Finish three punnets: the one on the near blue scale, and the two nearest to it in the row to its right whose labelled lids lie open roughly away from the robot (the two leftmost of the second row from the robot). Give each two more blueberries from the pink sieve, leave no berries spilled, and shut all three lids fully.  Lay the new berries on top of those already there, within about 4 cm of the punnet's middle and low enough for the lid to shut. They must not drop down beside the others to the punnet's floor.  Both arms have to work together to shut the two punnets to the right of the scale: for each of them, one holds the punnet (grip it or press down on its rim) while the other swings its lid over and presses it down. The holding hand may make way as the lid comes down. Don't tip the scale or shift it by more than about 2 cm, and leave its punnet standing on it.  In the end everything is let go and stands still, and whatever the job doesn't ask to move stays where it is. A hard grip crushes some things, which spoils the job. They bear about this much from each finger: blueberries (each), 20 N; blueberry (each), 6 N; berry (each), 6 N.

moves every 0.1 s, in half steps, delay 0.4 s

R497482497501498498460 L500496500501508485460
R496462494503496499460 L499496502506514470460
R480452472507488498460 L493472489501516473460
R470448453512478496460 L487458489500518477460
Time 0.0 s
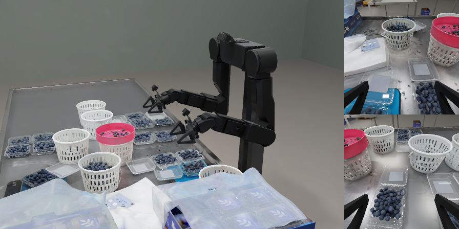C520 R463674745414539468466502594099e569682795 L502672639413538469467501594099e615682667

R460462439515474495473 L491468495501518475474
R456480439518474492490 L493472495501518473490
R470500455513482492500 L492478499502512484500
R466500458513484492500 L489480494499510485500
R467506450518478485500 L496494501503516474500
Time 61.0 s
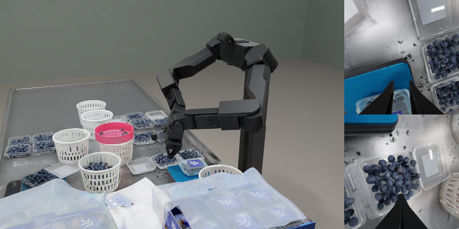C520 R493698666466583456410458489000e490627756 L496691629482598510491488599023e577624603

R490496526505466521500 L435530515506478494500
R490496522504466523500 L444538514505482493500
R487496523505470521500e489478517 L450540516504486495500
R491498520503480514500e493490519 L470530513503492497500
R488498517502482513500 L480530510503494497500
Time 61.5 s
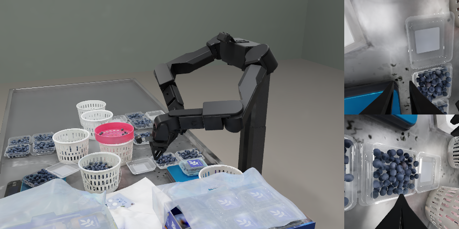C520 R493697669468578447427444462000e487621759 L480694631483598512475483595023e563627611

R493500514503476516500 L482530508501494496500
R490500516504480512500 L482528515501494496500
R487502512503478516500e495492513 L482524521
R483506511504476518500e496498516 L486522516503498499500
R482510515502484511500 L490520511
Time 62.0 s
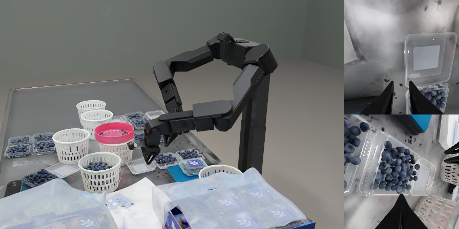C520 R493698672471575440446436446000e485617761 L472700632484598513465482592023e554630618

R485510507500486511500 L491514512
R482516508504486512500 L493510514
R480520508505484515500 L495506515
R481518506504486512500e502512507 L495506515
R482508502503494510500e501512509 L495506515
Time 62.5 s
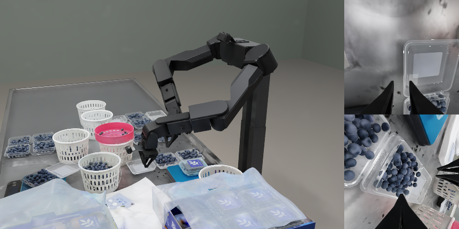C520 R495698672477572435465431436000e485616761 L470704633484598513463482591023e550631622

R485500501 L495506515
R490502505 L496504511
R488500504 L498504506
R488500504
R487500506
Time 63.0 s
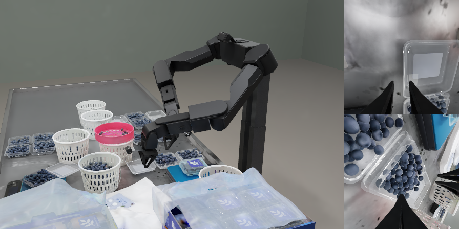C520 R494701672480572434477431431000e485617761 L469704634485598513462482591023e550631622

R488500504
R490500505
R490500503
R495500502
R496500501
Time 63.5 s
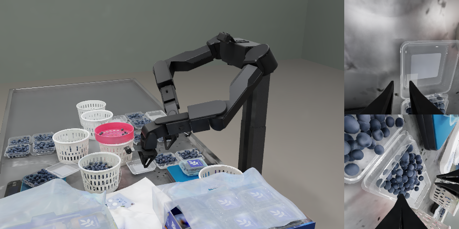C520 R494701672479572434477431431000e485618761 L469705634485598514463481591023e549631623

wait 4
R500506500 L497504501
R502512501 L494508504500502500500
R504512501 L494506504
R508518501 L497506501
R511522500e507526505 L499510497
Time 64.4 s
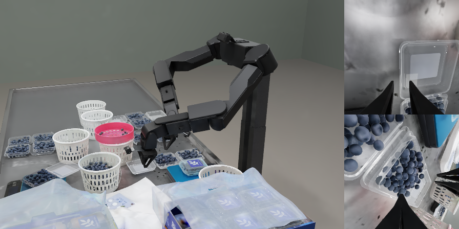C520 R492701672478572434478431432000e485618762 L469705635485598514463481591023e549631623

R511520500e508526507 L501508496
R513516498 L500512500
R506512500 L499516502
R504510499 L502514501
R508512503 L504514501
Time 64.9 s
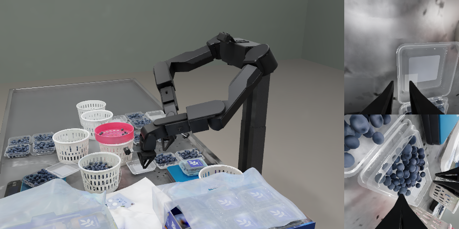C520 R491703672477571434479430432000e486619762 L468706636484598514464481591023e548632625

R509514503 L504518499
R508512503 L506516502
R509514505 L506514502
R510514508 L504516501
R510516512e503518514 L504518501
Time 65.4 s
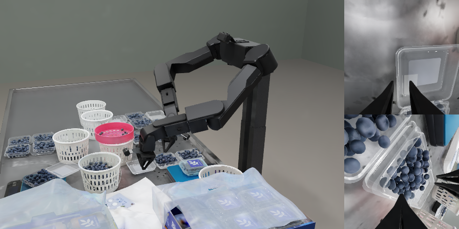C520 R492705672477572434478430432000e486622762 L467708636484598514464481591023e547632626

R510516514e505518515 L506518502
R511514510 L506514500
R512514509 L509510499
R513518511 L508510501
R514520516 L508508501
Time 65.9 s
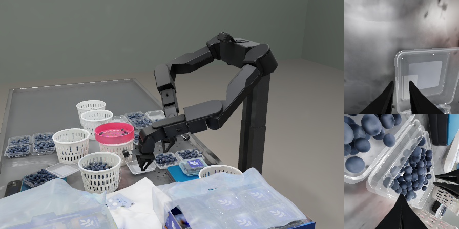C520 R491707673477571434478430432000e487623763 L466710636483598514464480591023e546633628

R514522516 L508508501
R500500500500500500500 L500500500
hold
hold
R501504503
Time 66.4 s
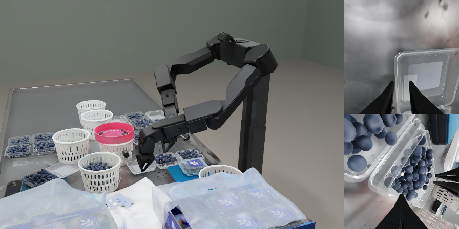C520 R491707674476570433478429433000e487624765 L466710636484598514464480591023e545633628

R502506505
R502508507
R502510507
R501512509
R501512509
R503514510
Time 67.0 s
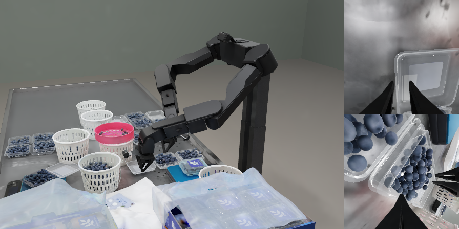C520 R491707674476570433479429433000e487624765 L466710636484598514463481591023e545633628

R505512508
R505512508
R505512508
R505512508
R505512508
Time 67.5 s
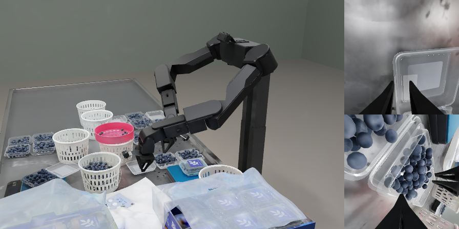C520 R491707674476569432479428434000e487624765 L466711636484598514463481591023e545633628

R504512506
R504510506
R504510506
R504512506503500499509 L508508501499496502500
R504512506 L514516503499492502500
R504512506 L512516507
R505514508 L511518506
R506514506 L504512499
R506514506 L504508495
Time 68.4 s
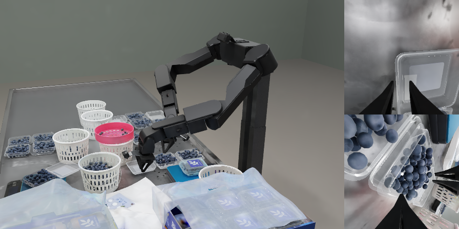C520 R491707674476569432479428434000e487625765 L466711636483598513462481590023e545633628

R504514508 L506508496
R506512506 L504506499
R506514506 L504506501501500498495
R506512506 L504506501501500498495
R505512508 L502504501502498501495
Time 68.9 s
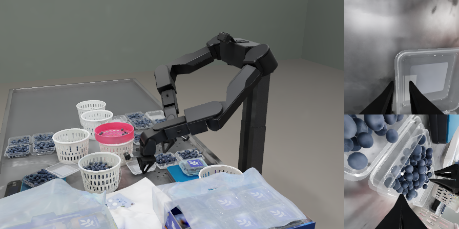C520 R491707674476569432479428434000e487625765 L467713636483598513461482590023e546634629

R506514506 L502502501502500501495
R506512506 L504502499500500500495
R506512506 L503502499500500500495
R506512506 L501500498502500501495
R506514506 L501498498500498500495
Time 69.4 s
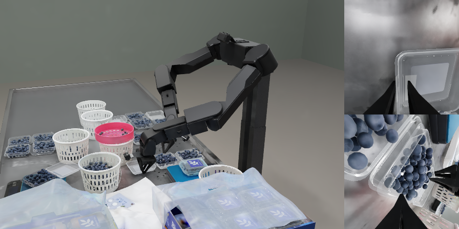C520 R491707674476569432479428434000e487625765 L467714636483598513461481590016e546634629

R506512506
R506512506
R506514506
R506512506
R506512506 L499500502500502500509
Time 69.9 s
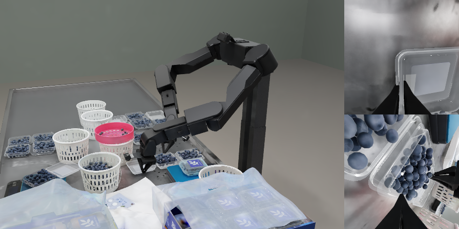C520 R491707674476569432479428434000e487625765 L467714637483598513461481590006e546635629

R506512506
R506512506
R506512506
R506512506 L498492499495500513500
R506512506 L498484499488500528500
R506512506 L504476499486502533500
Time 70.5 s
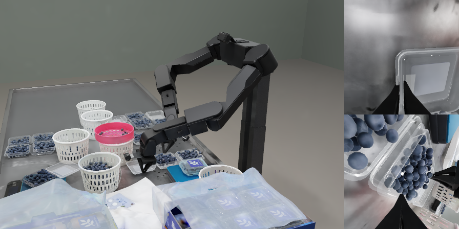C520 R491707674476569432479428434000e487625765 L467714637483598513461481590006e547635629

R506512506 L506474500488504534500
R506512506 L503470503488504534500
R506512506 L504470506486502533500
R506512506 L508470507485502535500
R506512506 L510472508487504536500e555532488
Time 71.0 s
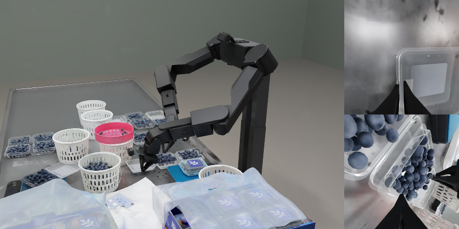C520 R491707674476569432479428434000e487625765 L466711637465594505464482591005e554638624

R506512506e504512506 L512474509488504534500
R506512506e504512506 L512478507490500533500
R506512506 L514476507486502533500
R506512506 L516478508486502533500
R506512506 L518482509488502532500
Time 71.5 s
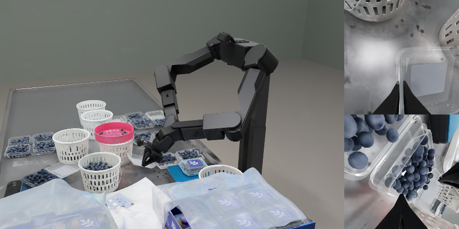C520 R491707674476569432479428434000e487625766 L466705637437578493470484594005e566645620

R506512506 L518484509487500531500
R507512505 L519486507487500531500
R507512505 L521488507487502531500
R506512506 L521490506487502529500
R506512506 L521494506489500526500e535528515
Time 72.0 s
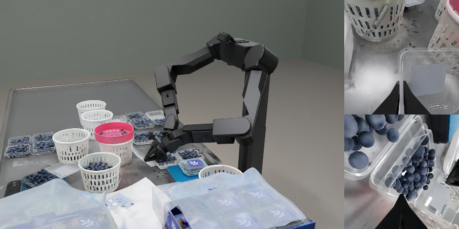C520 R491707674476569432479428434000e487626766 L469699638416552485475488596005e576651620

R507512505 L516496504491500518500e527522514
R506512506 L514500503497498509500
R506512506 L506492506495500509500
R506512506 L507488509495502509500
R506512506 L511490510495502509500
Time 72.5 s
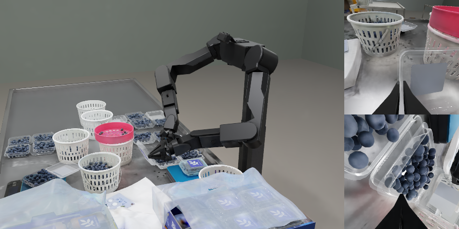C520 R491707674476569432479428434000e487626766 L473695639405526480478494597005e584657622

R506512506 L508492507496502505500
R507512505 L502498505
R507512505 L499496504
R507512505 L499498504
R507512505 L499498504
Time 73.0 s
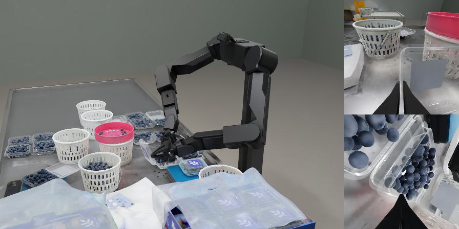C520 R490707674476569432479428434000e487626766 L476694641404518480479496598005e587659623

R507512505 L499496504
R507512505 L499496502
R507512505
R507512505
R507512505
R507512505 L501498503
R507512505 L506496502
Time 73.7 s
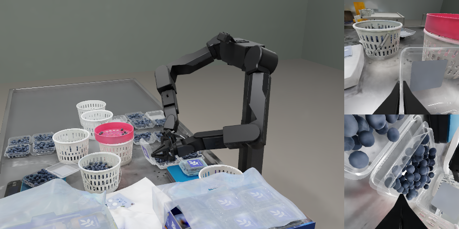C520 R490707674476569432479428434000e487626766 L476694641404517480479497598005e588659623

R507512505 L506498502500500500516
R507512505 L504500501500500500516
R507510505 L504504495498498499509
R507512505 L504506495
R507512505 L504506495
R507510505 L503506497
R508512503 L517498500503500486500
R507510505 L531490503505502474500
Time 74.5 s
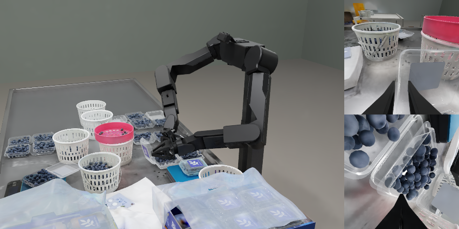C520 R490707674476569432479428434000e487626766 L476693642403516480479496598019e588659623

R507512505 L531464509505504470500
R507510505 L525452513504504465500
R507512505 L502428524506508470500
R508510503 L486408521505508474500
R507510505 L486412514504506472500
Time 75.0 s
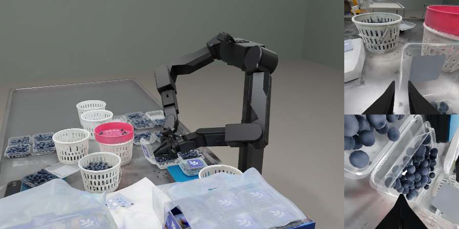C520 R490707674476569432479428434000e487626766 L481694642407532480478497597019e589656621

R507510505 L490420516505506470500
R507510505 L483432511505504468495
R508512503 L475440506505504468495e438448490
R508512503 L455462496503502467495e431454503
R507512505 L436480489505502468495
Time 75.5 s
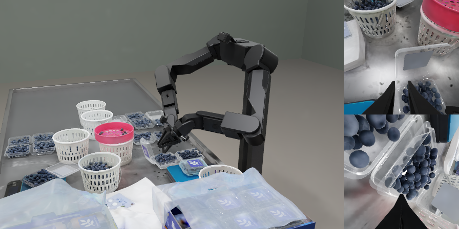C520 R490707674476569432479428434000e487626766 L485683646424564485480499598019e582645613

R507512505 L420494486507500464495
R507512505 L420502475503498463495
R508510503 L427512473503496463495
R507512505 L436518477504496465500
R507512505 L461538484501496479500
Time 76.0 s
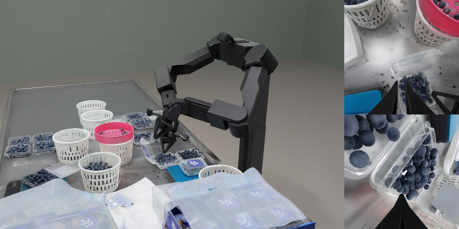C520 R490707674476569432479428434000e487626766 L479675647449586493484499599009e567634612

R507510505 L483556488498494493500
R507512505 L518546502
R507510505 L542538519
R508510503 L555514531
R507510505 L560494528e529496474
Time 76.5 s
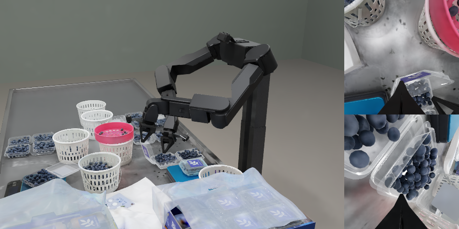C520 R490707674476569432479428434000e487626766 L466680644472596496485500599000e552627618

R506506500 L563494519e532490471
R503500497 L564498523
R496486488 L561506531
R491472478 L565520532
R502456501 L561528526
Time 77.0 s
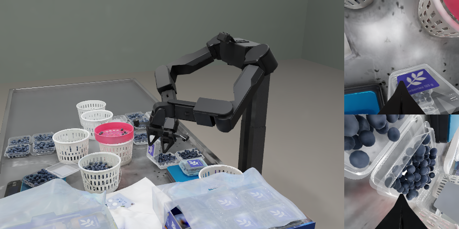C520 R490707674476569432479428434000e487626766 L476685649473596495482500598000e556631617

R516446527 L555530520
R520448528 L536522513
R526448529494496498500 L536530511e512504496
R527444531494496500500 L537538509e516510497
R534444529494494500500 L545548510
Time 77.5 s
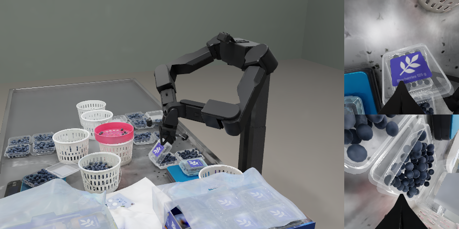C520 R490706676475572435477430432000e487624767 L490688656473596496484499599000e562633614

R521454529496496501500 L539550510
R507460515491508495526 L523540502
R492462510486524491526 L510530497
R483468513485532488516e511520546 L503528492
R489472513485532484500e515528548 L501532492
